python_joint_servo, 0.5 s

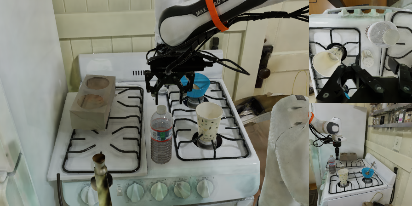R joints 68 -25 -46 -147 -19 125 47, 381 159 202, -5 2 -100, 19 98 1, 66. Camera -389 393 759, 80 -20 -57, -24 -97 0
arm.servo_j([1.188, -0.438, -0.800, -2.558, -0.335, 2.189, 0.823])
arm.gripper.move(0.066)

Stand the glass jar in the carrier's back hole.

arm.servo_j([1.305, -0.070, -0.990, -2.437, -0.019, 2.317, 0.498])
arm.gripper.move(0.065)
